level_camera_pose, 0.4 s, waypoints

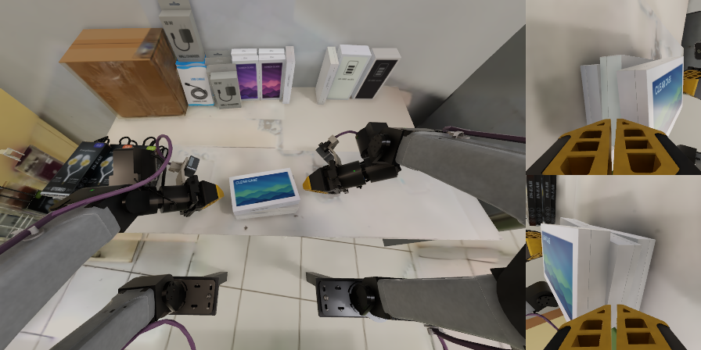R 111 430 175, -82 57 -2, 56 82 13, 0. L -121 426 151, 75 60 30, 59 -80 11, 0. Camera 525, -1 90 43, 100 2 0
R528608294418557498556582513000 L470606288575560530559420511000

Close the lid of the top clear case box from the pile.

R528607295418557501556581516000 L469606289573560532562422507000
